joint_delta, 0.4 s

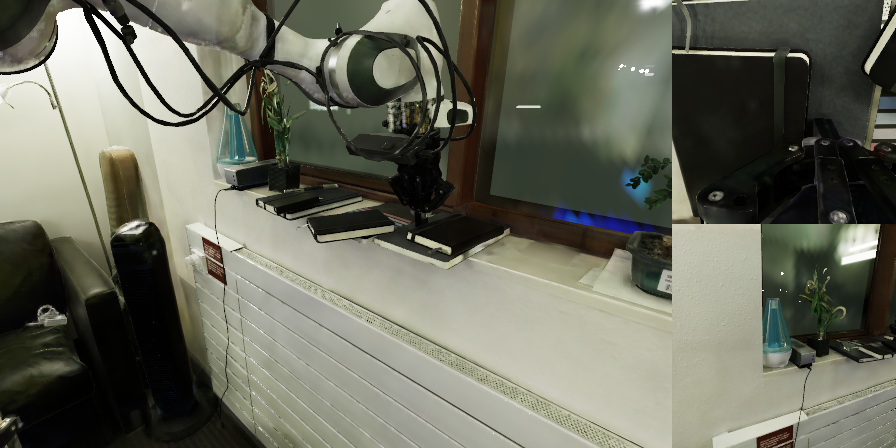R joints -11 33 -5 -77 4 119 -6, 739 -188 26, 15 -4 -99, 16 99 -1, 0. Camera 189 -489 250, 69 64 -34, 68 -74 -2

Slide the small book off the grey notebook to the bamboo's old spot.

R442455523433524513317499
